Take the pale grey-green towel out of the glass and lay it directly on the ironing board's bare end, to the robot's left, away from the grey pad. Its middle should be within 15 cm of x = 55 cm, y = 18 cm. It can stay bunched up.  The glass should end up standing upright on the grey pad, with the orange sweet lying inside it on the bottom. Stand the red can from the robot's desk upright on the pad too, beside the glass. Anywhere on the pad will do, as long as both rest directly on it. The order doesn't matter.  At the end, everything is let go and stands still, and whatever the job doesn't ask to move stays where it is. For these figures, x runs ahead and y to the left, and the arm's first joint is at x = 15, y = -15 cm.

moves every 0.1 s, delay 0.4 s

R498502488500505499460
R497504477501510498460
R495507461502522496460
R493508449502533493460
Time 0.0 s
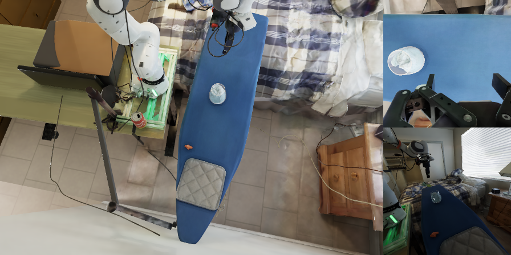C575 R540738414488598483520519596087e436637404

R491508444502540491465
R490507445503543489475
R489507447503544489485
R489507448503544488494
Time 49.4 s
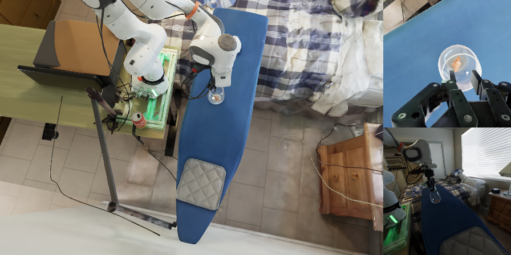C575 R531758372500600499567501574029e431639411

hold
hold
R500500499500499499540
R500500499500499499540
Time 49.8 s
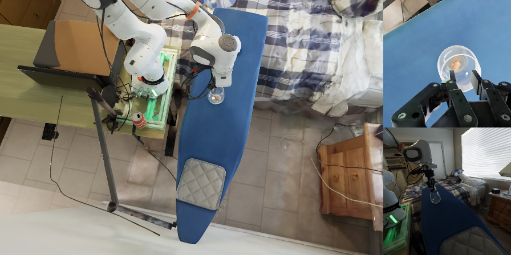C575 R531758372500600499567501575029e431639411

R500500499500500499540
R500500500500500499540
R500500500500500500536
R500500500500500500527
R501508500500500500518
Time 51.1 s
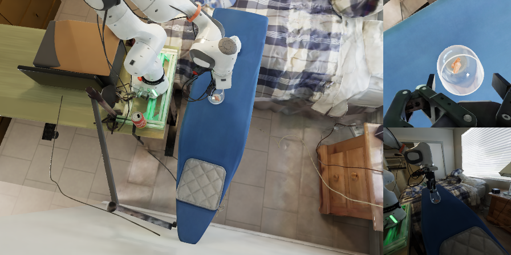C575 R531762371500600499566500575087e435638409

R499504501
R499503501
R499503501
R498503501
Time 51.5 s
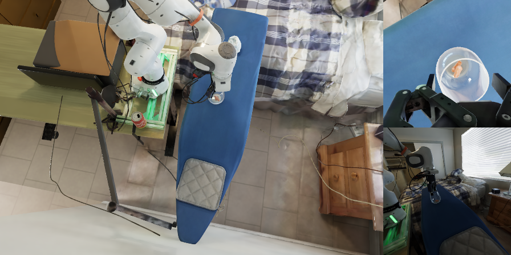C575 R531767371500600500566500575087e439637407

R498503500
R498502500
hold
hold
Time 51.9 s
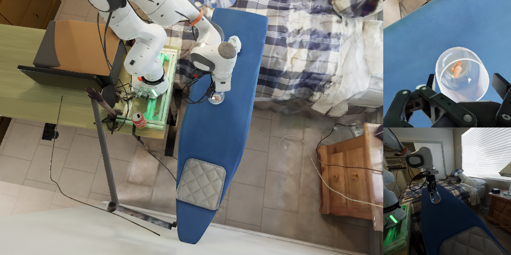C575 R531768371500600500566500575087e439637407

hold
hold
hold
hold
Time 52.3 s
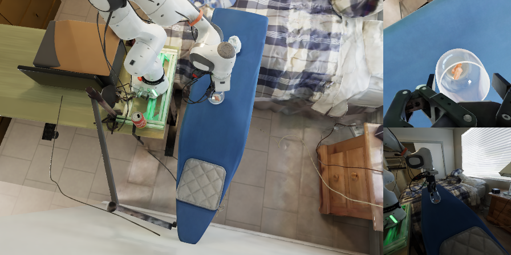C575 R531768372500600499566501576087e439637407

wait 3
R500499499499500499460
R500499499500500499460
R500499500500500500460
R499499500500500500460
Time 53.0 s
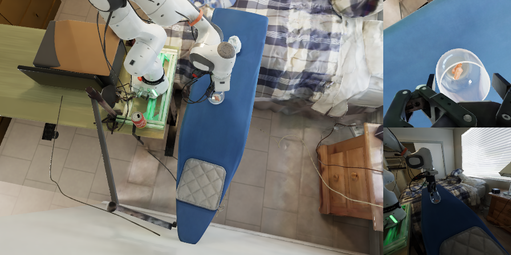C575 R531768372500600499566501575087e439637407

R499499500500500500460
R499499500500500500460
R499488500
R499476499
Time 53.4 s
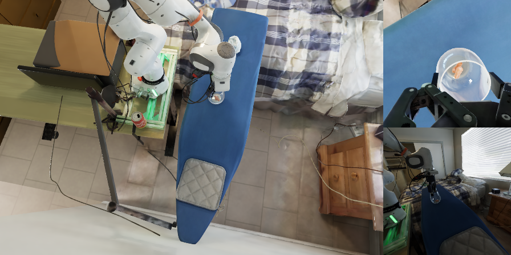C575 R531768371500600499566501575076e439637407

R497462482
R496451465
R495455441
R493465426
R492480418502498501490
